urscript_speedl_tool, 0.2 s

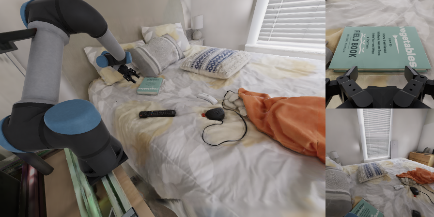R -259 432 970, 70 71 -11, -15 0 -99, 85. Camera 502, -7 61 79, 99 12 0

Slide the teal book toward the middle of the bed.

speedl(in_tool([-0.004, 0.001, 0.006, 0.00, 0.00, 0.00]), a=5)
rq_move(0)
